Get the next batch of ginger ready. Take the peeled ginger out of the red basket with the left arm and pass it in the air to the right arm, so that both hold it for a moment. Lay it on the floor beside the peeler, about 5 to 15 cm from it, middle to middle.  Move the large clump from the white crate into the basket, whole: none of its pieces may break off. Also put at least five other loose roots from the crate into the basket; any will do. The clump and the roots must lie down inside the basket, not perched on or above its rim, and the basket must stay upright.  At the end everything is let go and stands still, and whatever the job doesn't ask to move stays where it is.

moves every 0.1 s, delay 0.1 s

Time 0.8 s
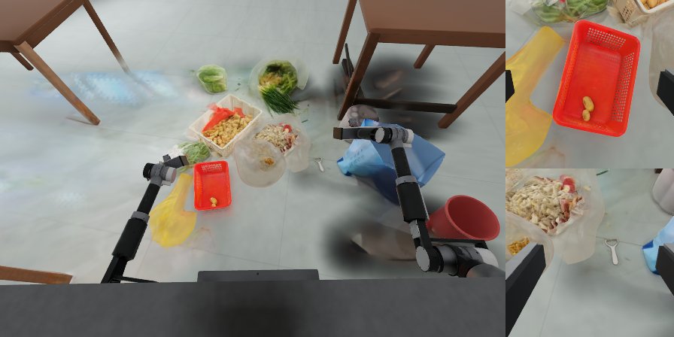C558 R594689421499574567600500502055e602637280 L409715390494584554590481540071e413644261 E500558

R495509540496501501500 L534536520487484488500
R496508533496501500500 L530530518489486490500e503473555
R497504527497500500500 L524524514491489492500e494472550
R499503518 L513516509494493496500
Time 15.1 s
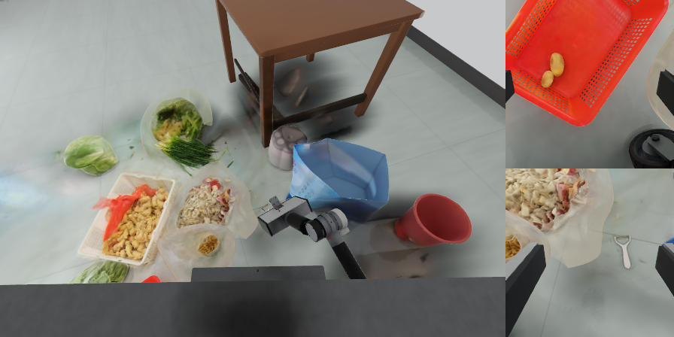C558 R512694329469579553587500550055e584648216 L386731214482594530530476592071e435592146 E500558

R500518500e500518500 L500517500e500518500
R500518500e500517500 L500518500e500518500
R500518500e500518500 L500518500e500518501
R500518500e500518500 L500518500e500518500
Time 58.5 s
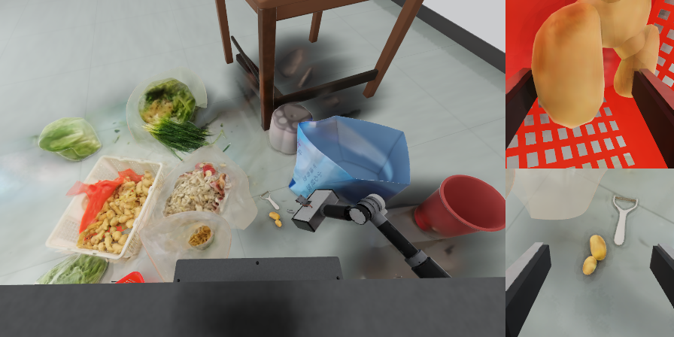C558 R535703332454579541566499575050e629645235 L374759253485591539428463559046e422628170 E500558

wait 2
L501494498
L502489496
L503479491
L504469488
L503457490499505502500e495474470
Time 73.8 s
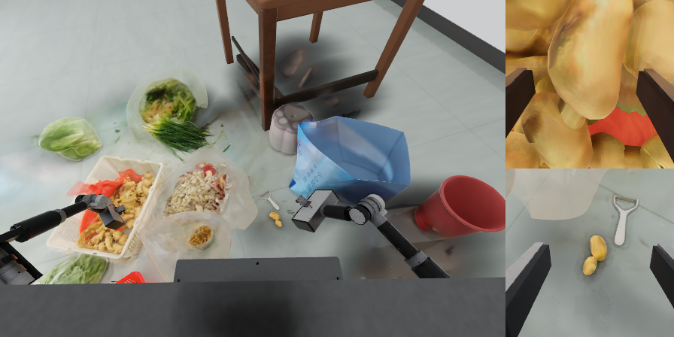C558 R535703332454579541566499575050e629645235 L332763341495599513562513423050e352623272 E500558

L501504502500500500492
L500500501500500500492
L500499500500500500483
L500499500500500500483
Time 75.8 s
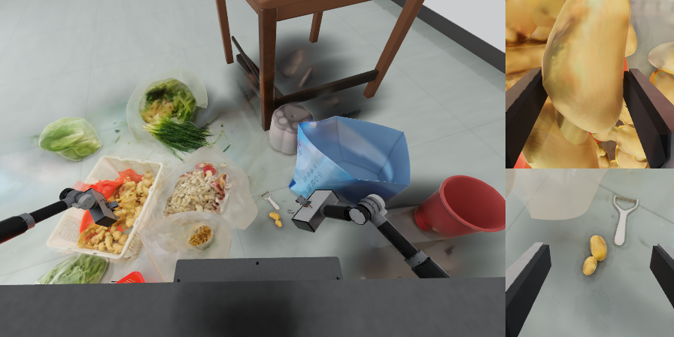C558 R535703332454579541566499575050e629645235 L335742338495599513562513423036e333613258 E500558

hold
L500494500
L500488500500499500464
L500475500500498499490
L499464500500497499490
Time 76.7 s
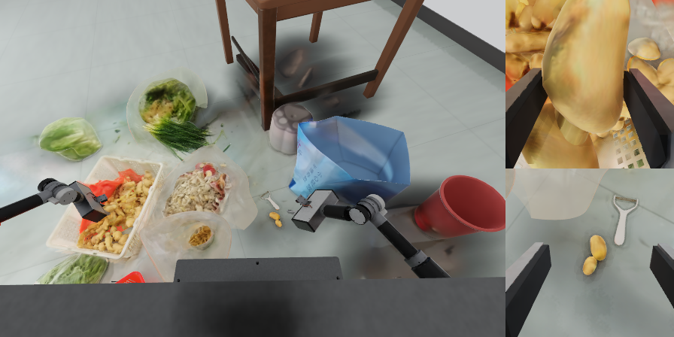C558 R535703332454579541566499575050e629645235 L337720334495599512570512430036e321601250 E500558

L522490452497478497490
L527498443497476497490
L527500440497476496490
L528501437496477496490
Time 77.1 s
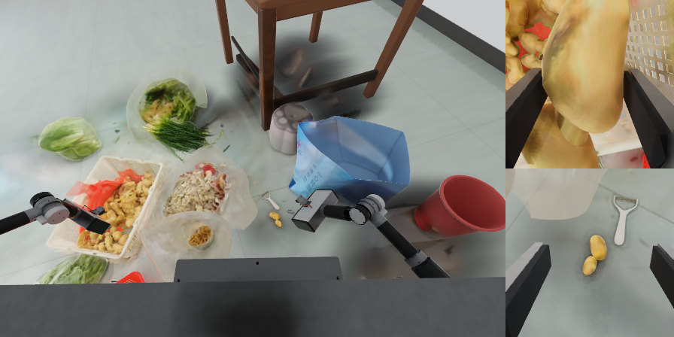C558 R535703332454579541566499575050e629645235 L350715311498600506593504462036e317596237 E500558

L529503436496478497490
L529506435496479497490e502505458
L530508436497476496490e507510452
L530510438497474496490
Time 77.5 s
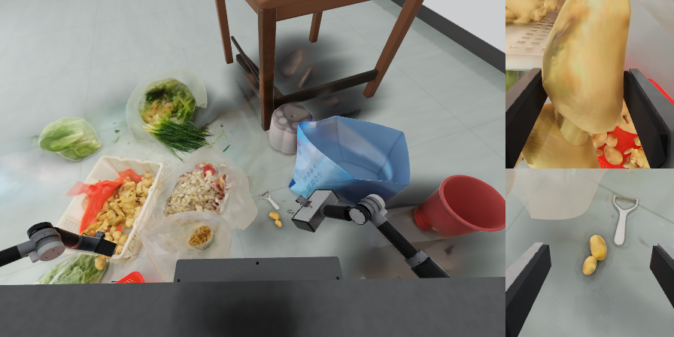C558 R535703332454579541566499575050e629645235 L360716288501600502600500492036e317596223 E500558

L531513436496475496490
L531514437496476496490
L531514438496476496490
L531513438496476496490
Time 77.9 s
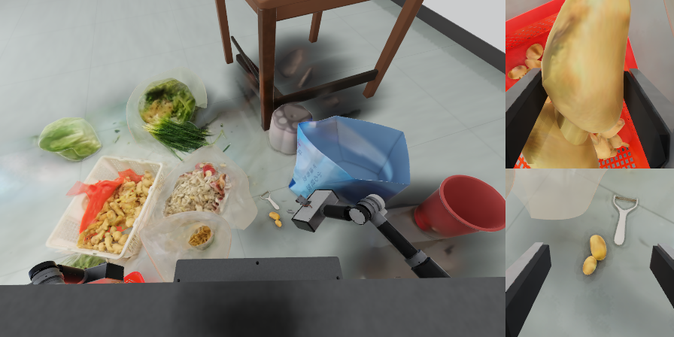C558 R535704332454579541566499575050e629645235 L374722263506600499595494530036e325602200 E500558

L529512443497475495490
L525512449497475496490
L520518457497481497490
L517524465498487498490
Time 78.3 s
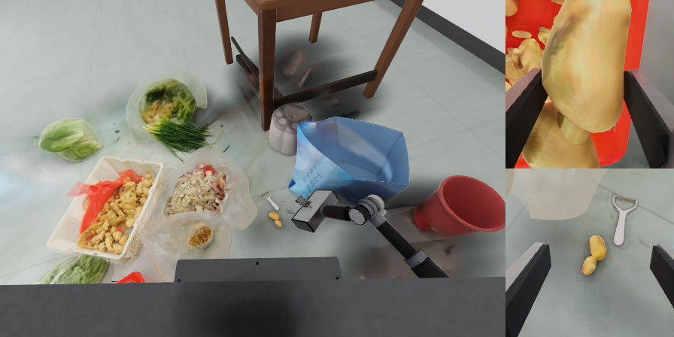C558 R529706330454579541566499575050e623647233 L380731238513599499578490562036e334607175 E500558

L510535478498491499490
L507543488499494499490
L503539497500496499490
L500532499499496500490
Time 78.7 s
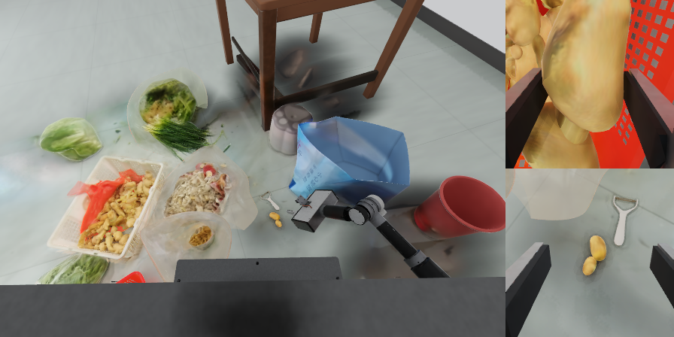C558 R529706330454579541566499575050e623647233 L383746230515599498569491571036e344613169 E500558

L500523501
L500516501
L501513501
L501513501
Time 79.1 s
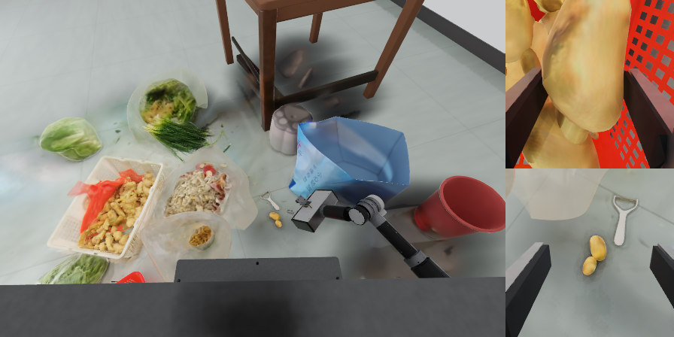C558 R529706330454579541566499575050e623647233 L383756230515599498567491573036e348618172 E500558

L500511501
L500510501
L501505500500500499514
L501501500500500499514
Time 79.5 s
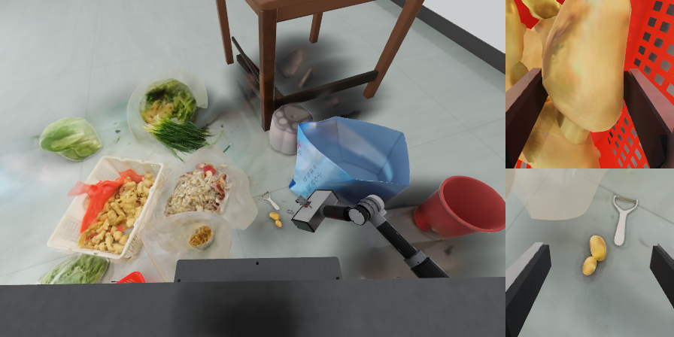C558 R529706330454579541566499575050e623647233 L384760230515599498567491574040e349621174 E500558

L500500500500500500509
hold
hold
hold
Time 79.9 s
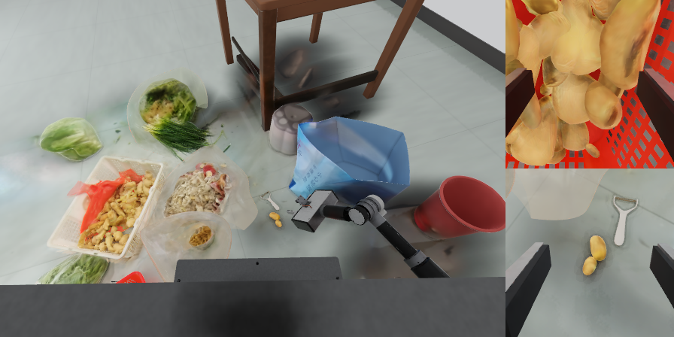C558 R529706330454579541566499575050e623647233 L384760230516599498567491574051e349621174 E500558

hold
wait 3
L499494500
L498489500
L496477500
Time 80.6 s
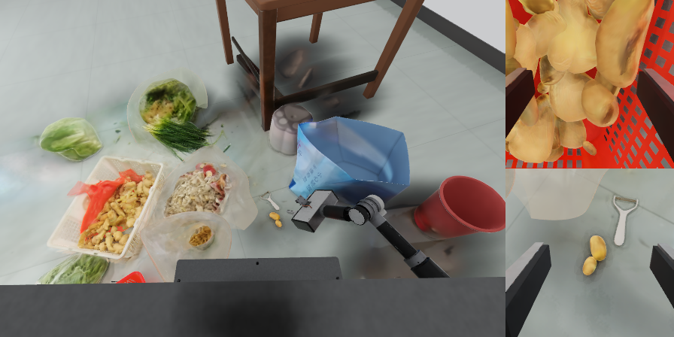C558 R529706330454579541566499575050e623647233 L384759230516599498567490573051e348620174 E500558

L495467500
L495455502502508503500
L495447502505516505500
L487457517505518505510
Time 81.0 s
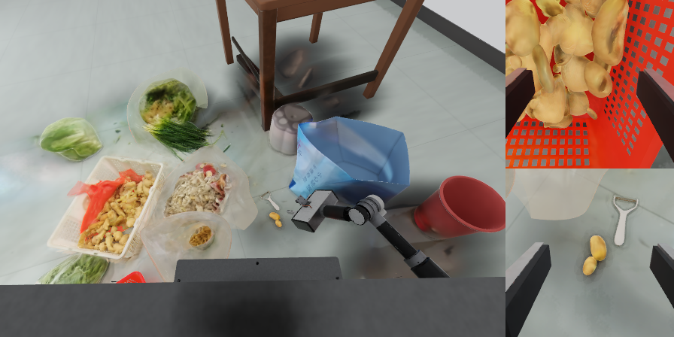C558 R529706330454579541566499575050e623647233 L382743231513599500573491567051e342613171 E500558

L477470530504517504510
L469479547505520505500
L465486552506521506500
L463488555506519506500e470492542
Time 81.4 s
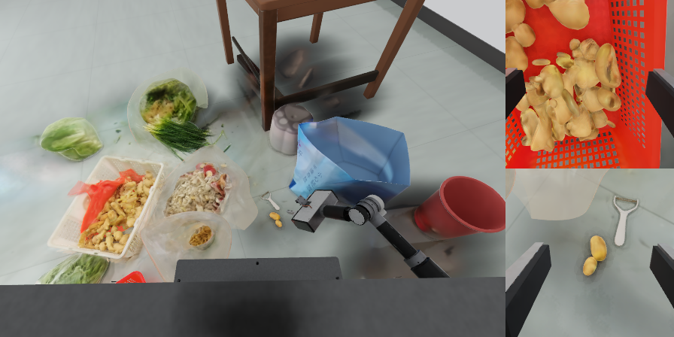C558 R529706330454579541566499575050e623647233 L372731245506600504590493543060e329605179 E500558

L462489555505518506500
L463490556505517505500
L462489555505517505500
L461490557505517505500
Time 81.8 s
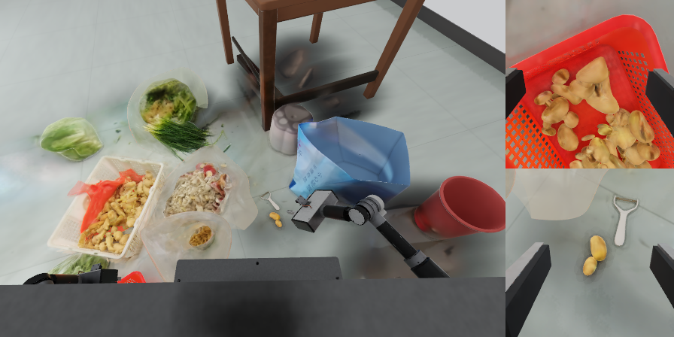C558 R529706330454579541566499575050e623647233 L356727268500599511599498517060e317601198 E500558

L462492556505517506500
L461494557505517506500
L463496555505516505500
L462497557505516505500
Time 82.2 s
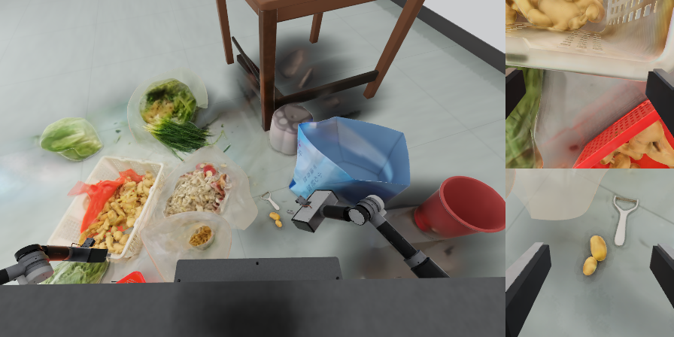C558 R529706330454579541566499575050e623647233 L339725291496598518599506491060e309595216 E500558

L462497558505516505500
L462498557505518506500
L463499558506520506500
L470510552505516504500
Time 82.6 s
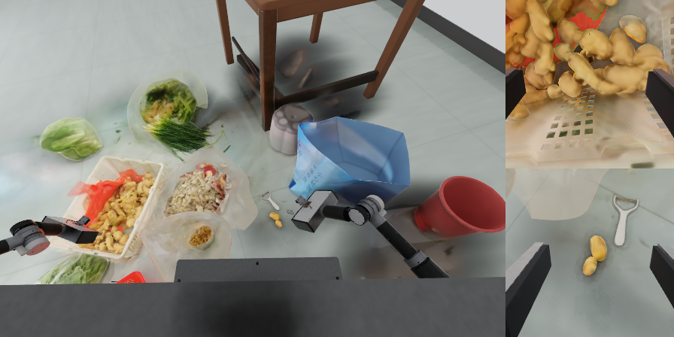C558 R529706330454579541566499575050e623647233 L323725314494596526592515465060e308593231 E500558

L474520547504512504500
L483533539503508503500e523535526
L492544530502506502500
L497541522502504501500
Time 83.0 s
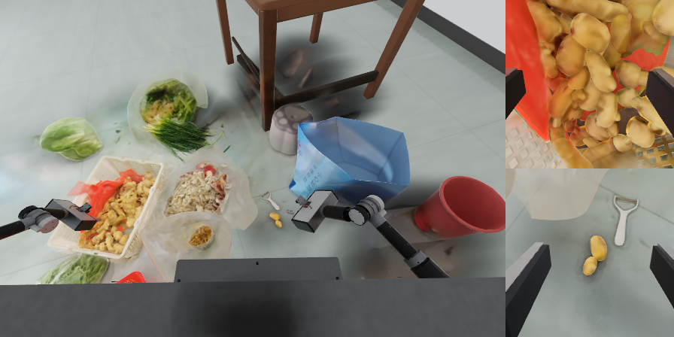C558 R529706330454579541566499575050e623647233 L312736332494594532583523450060e314602243 E500558

L501535518502504501500
L501524510
L502514506500501500500
L500506503
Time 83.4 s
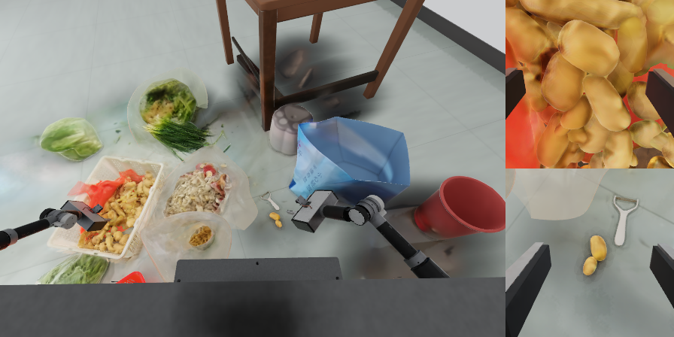C558 R529706330454579541566499575050e623647233 L312750337495594534581524446060e323613252 E500558

hold
hold
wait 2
L501503501
L501507502500501500500
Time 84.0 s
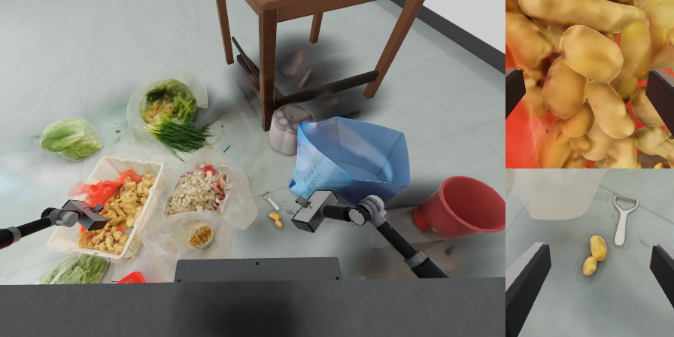C558 R529706330454579541566499575050e623647233 L311751338495594534580524446060e325614254 E500558

L502510504
L502512506500502500500
L503513507
L502513507
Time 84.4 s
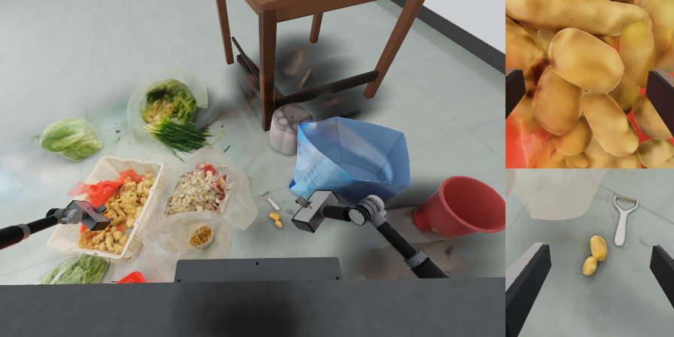C558 R529706330454579541566499575050e623647233 L312756339495594534579524443060e330617258 E500558

L501512506
L501512506
L501510506
L502507505
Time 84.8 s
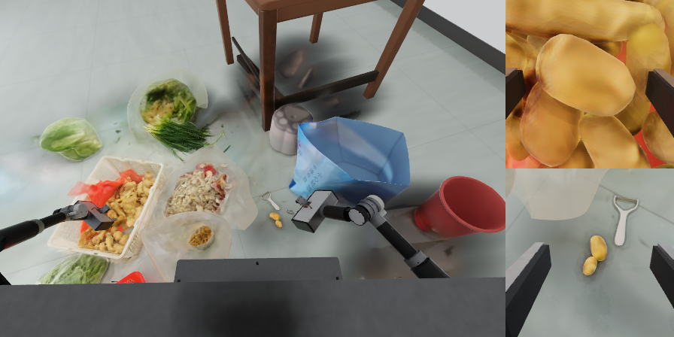C558 R529706330454579541566499575050e623647233 L312762342495594534578525443060e338622264 E500558

L501503503501500499492
L501501502501500499492
L500500500500499500483
L501499500500499500483
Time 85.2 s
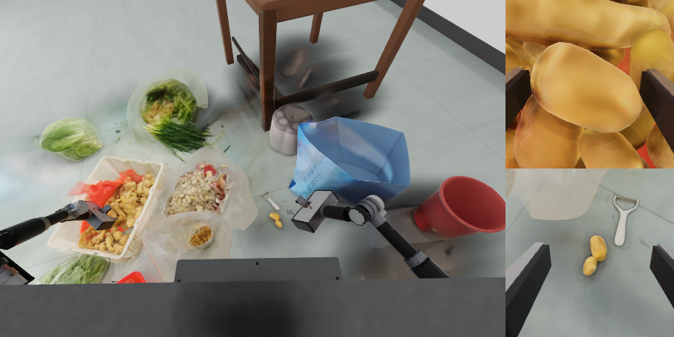C558 R529706330454579541566499575050e623647233 L312763343495594535579525444043e341624266 E500558

L501500499500501500483
L500500500500500500483
L499499500500499500492
L500499500500500500492
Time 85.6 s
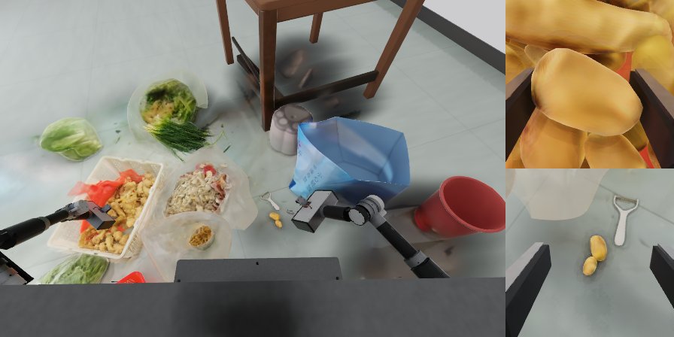C558 R529706330454579541566499575050e623647233 L312763343496594535579525444042e340623265 E500558

L501495499500500500492
L502491499
L501486496
L500482494
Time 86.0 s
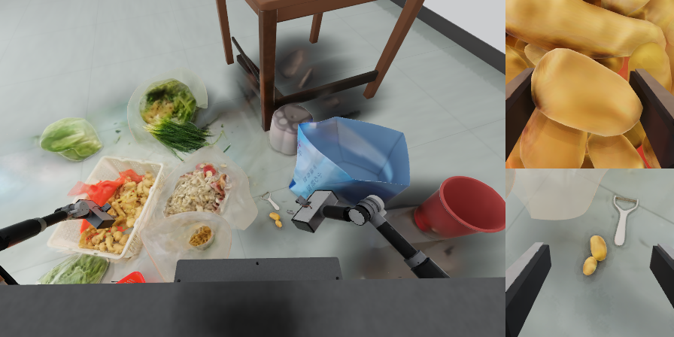C558 R529706330454579541566499575050e623647233 L313759343496594535580524445042e335619262 E500558

L500477493
L500473493
L501471492
L502470492
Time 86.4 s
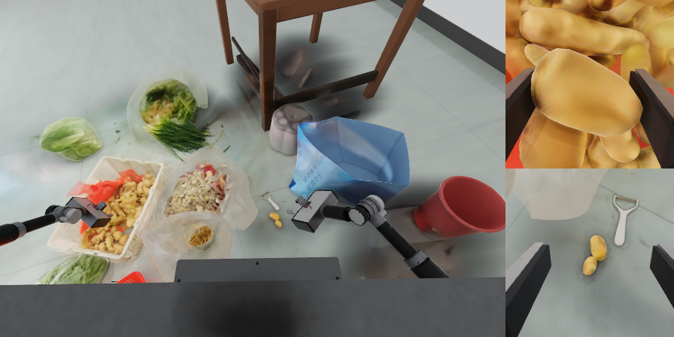C558 R529706330454579541566499575050e623647233 L314750341496594535579524444042e325612256 E500558

L500479493
L500487496
L500493498e497498493
L500498500
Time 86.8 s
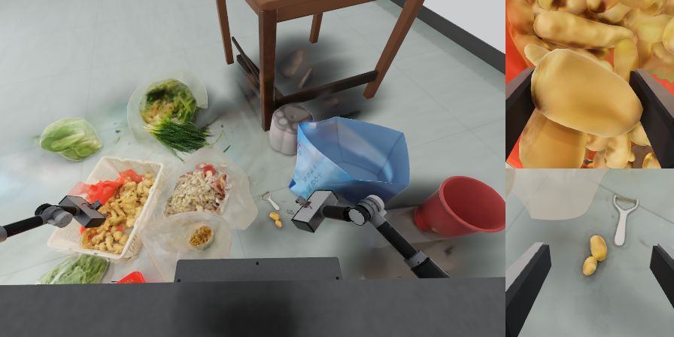C558 R529706330454579541566499575050e623647233 L314741339496594535579524444042e319606251 E500558

L501500500
hold
hold
hold
L500494500500500500460
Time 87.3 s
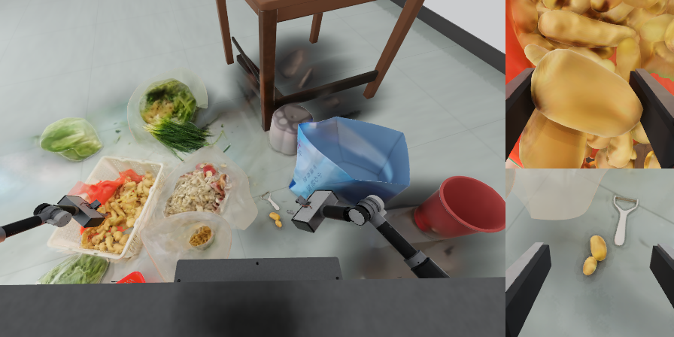C558 R529706330454579541566499575050e623647233 L314741339496594535579525444042e318606250 E500558

L500489500
L500476500
L500466500
L502456495
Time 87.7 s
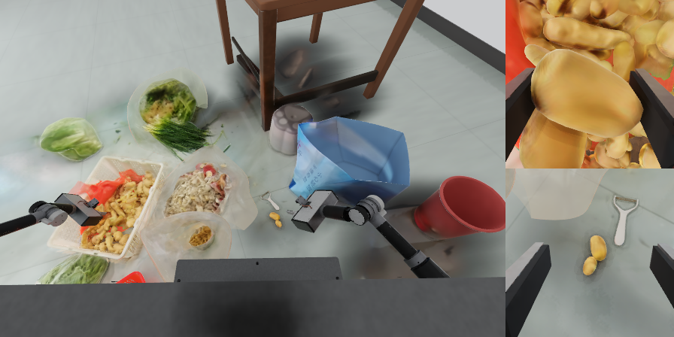C558 R529706330454579541566499575050e623647233 L315732339496594535579524444042e314599247 E500558

L502449489
L509459470501499502490
L517473454501497503490
L521490442501497502490
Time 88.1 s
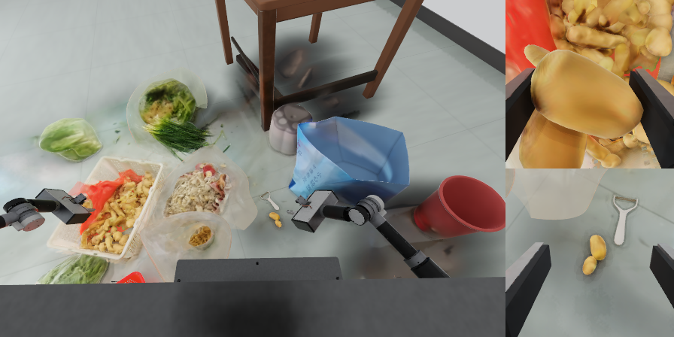C558 R529706330454579541566499575050e623647233 L318716331494593537580527446042e306587239 E500558

L526501435501498502490
L522501436501497502490
L525501434501498501490
L526503433500497502490
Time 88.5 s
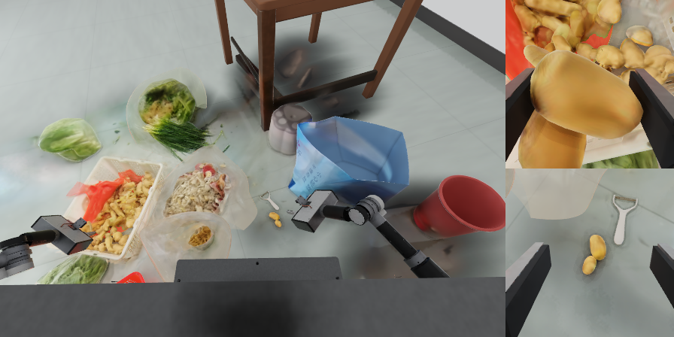C558 R529706330454579541566499575050e623647233 L329714306489592539581531450042e306585219 E500558

L525505432500496502490
L526507437501496500490
L525511437501497501490
L526515438501497501490e541518430
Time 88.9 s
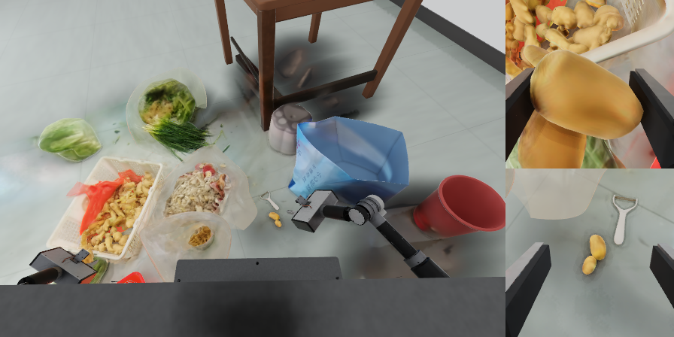C558 R529706330454579541566499575050e623647233 L340716280485590540582534454042e314591192 E500558

L525519439501496501490
L523522442501496501490
L523525442501495501490
L518532456500496501490
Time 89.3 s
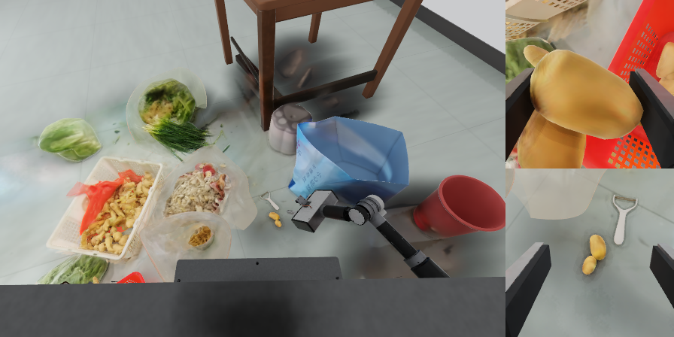C558 R529706330454579541566499575050e623647233 L351724257481589542583538459042e334598167 E500558

L513538469
L507541485501499500490
L503544494
L500538498
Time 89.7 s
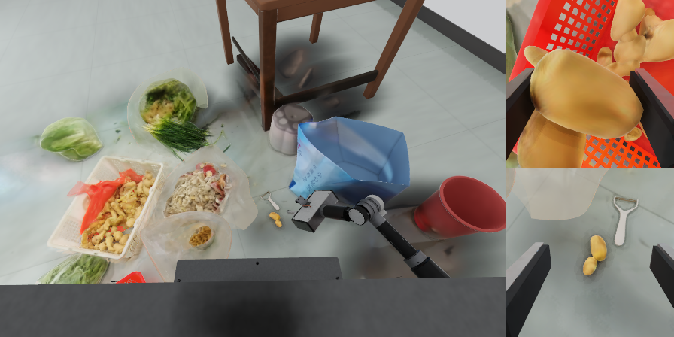C558 R529706330454579541566499575050e623647233 L356741244480589542584538460042e351606157 E500558

L500529501
L500520502500499501490
L499514501
L500513501
